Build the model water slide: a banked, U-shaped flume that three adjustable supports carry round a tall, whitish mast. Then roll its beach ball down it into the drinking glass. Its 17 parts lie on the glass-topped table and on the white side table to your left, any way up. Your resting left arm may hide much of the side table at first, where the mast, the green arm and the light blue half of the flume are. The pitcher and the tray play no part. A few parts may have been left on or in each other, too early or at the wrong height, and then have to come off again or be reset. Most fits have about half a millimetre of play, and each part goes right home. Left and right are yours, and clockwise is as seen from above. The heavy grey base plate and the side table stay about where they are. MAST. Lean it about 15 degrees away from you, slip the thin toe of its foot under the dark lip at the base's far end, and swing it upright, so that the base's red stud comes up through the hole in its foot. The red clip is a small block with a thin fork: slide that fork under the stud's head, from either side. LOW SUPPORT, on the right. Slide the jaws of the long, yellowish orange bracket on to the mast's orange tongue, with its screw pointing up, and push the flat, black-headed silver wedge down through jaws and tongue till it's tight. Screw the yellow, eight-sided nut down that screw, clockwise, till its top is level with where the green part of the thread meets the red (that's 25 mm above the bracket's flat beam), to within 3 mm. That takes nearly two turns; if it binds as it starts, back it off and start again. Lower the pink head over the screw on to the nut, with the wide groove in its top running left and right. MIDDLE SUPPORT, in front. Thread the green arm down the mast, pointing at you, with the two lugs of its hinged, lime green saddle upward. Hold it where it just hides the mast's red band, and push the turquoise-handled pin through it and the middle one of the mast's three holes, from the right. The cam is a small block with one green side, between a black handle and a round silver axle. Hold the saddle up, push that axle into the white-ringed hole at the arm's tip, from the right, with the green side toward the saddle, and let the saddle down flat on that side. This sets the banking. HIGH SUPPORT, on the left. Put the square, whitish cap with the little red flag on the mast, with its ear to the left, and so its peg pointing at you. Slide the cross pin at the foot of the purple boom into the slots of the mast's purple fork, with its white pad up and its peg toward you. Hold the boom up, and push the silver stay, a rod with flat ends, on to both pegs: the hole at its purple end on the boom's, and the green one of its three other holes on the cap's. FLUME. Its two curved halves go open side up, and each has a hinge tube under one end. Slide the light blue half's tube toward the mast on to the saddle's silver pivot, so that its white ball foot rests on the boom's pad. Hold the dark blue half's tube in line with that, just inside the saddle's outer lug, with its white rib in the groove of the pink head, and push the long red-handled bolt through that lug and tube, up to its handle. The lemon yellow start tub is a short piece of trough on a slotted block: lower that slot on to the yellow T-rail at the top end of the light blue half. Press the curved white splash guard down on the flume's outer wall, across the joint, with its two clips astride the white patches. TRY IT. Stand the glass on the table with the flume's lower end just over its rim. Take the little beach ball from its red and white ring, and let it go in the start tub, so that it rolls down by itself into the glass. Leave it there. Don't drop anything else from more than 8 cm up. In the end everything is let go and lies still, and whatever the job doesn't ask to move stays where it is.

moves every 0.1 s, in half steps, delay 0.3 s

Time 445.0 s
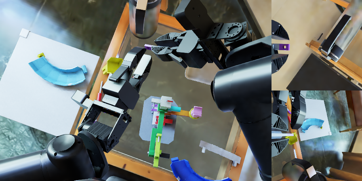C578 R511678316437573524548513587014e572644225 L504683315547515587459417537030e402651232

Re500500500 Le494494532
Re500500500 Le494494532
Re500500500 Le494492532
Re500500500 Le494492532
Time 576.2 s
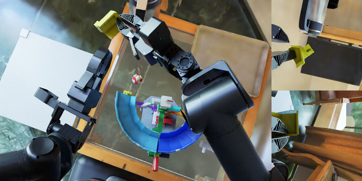C578 R488677335436539566568488573004e564651217 L479684316544488589478403498018e390644232

L494502485500510500500
L493504486498512501500
L495502489498508501500
L499502494
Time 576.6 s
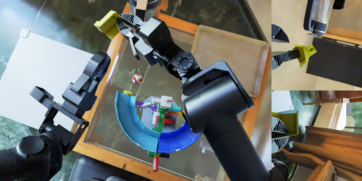C578 R488677335436539566568488573004e564651217 L478684314551488585478402500018e386641234

L502502495
L501500497
hold
hold
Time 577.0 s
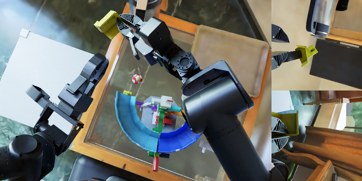C578 R488677335436539566568488573004e564651217 L477685312555489583479402501018e383639234

L496498502497498499500e496498493
L487490509490494503500e489492479
L473478521484488508500e480482461
L459466526480486510500e475476452
L456464523482488509500e475472456
L464470514489490505500e483480471
L481486507e492490488
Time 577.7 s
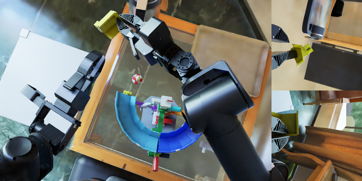C578 R488677335436539566568488573004e564651217 L474683314551499586483402509018e381637230

L496496502
hold
hold
hold
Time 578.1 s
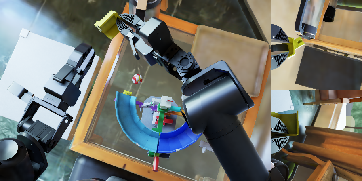C578 R488677335436539566568488573004e564651217 L469678317546507588485402515018e379634225

L490492525508490498500e518518495
L477474568523466493500e565560487
L472460593533450490500e608588487
L486466570524460490500e598572494
L498486530509482495500e548532502
L501498506
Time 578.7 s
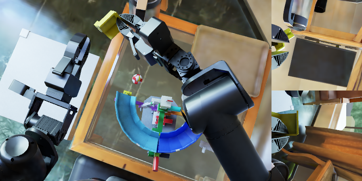C578 R488677335436539566568488573004e564651217 L465675326531496595481402502018e385640223

hold
hold
hold
hold
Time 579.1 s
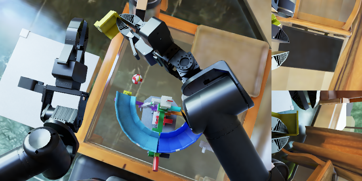C578 R488677335436539566568488573004e564650217 L464672332519488597479403492018e396648222

R501518484492494488497
R503538467485488479497
R503536462484486474497
R502538461484486474497
R500536464485484476497
R502538465484484474497e522474538
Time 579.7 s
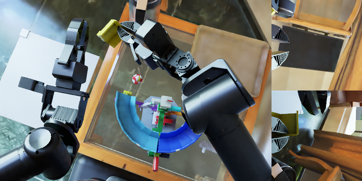C578 R489683330437551559563488577004e566649219 L464672332519488597479403492018e396648222

R506538468486484473497e519472542
R504536469486482473497
R507538470484482474497
R508536471486482473497
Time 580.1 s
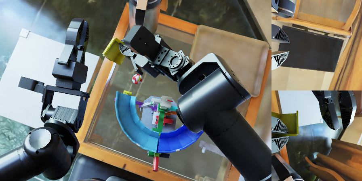C578 R490691322443568546552487585004e570645225 L464672332519488597479403492018e396648222

R506530472487484475497
R503526471487484475497
R500512487493490486497
R499508489494492488497
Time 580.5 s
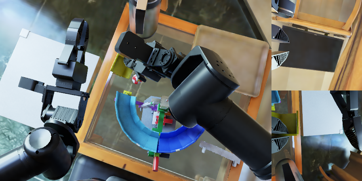C578 R493700315453583530539488591004e572640233 L464672332519488597479403492018e396648222

R504514482492492484497
R501512484492490484497
R498506492495494489497
R496506500
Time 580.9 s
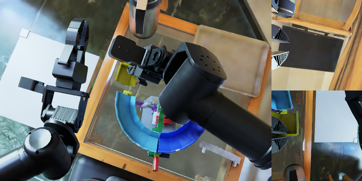C578 R495704310463590521531491595004e571636238 L464672332519488597479403492018e396648222

R494510496
R493512495499498498497
R495514496e496496506
R492512497
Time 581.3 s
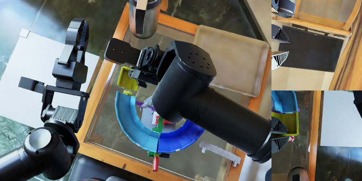C578 R496707308468593517528492596004e569634242 L464672332519488597479403492018e396648222

R495508498499496498497
R495504498
R492498502
R489496501
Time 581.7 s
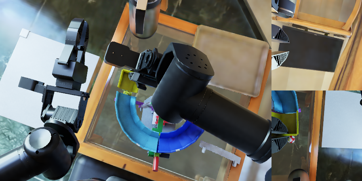C578 R497710307469594516527493596004e569634242 L464672332519488597479403492018e396648222

R489496501
R489496501
R489496501
R494498501
hold
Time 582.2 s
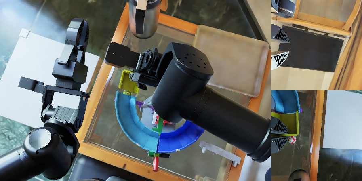C578 R497710307470594515526493596004e569634242 L464672332519488597479403492018e396648222

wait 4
R498502496
R498506492
R497510490
R500512491502500499497
R502510495
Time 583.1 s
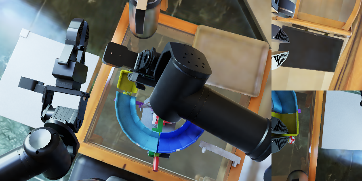C578 R495710307469594515526493596004e568634242 L464672332519488597479403492018e396648222

R503510496
R504510500
R506512499
R504512500
